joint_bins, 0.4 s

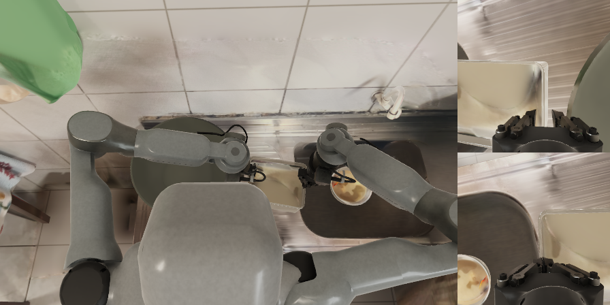R joints 94 24 -145 118 -9 40 -57, 319 -337 226, -6 3 -100, 20 98 2, 4. L joints 149 80 -107 -104 12 -5 65, 359 -140 229, 9 -23 -97, 18 96 -21, 28. Camera -14 -49 1293, 40 -2 -92, -2 -100 2

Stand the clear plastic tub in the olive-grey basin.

128 128 128 128 128 128 128 0 129 129 130 128 131 129 126 0
